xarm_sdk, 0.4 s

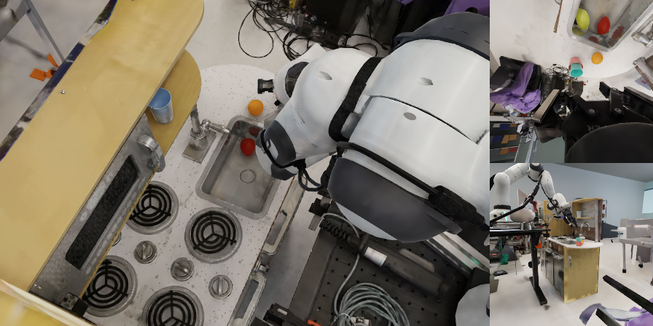R 545 -321 161, 26 -50 -83, 90 45 1, 67. Camera 346 291 1045, 20 -40 -89, -89 -45 0
arm.set_servo_cartesian([544.9, -321.5, 161.0, 179.1, 34.1, 115.9])
arm.set_gripper_position(648)

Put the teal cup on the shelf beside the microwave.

arm.set_servo_cartesian([551.9, -348.1, 121.4, 180.4, 35.1, 111.7])
arm.set_gripper_position(645)
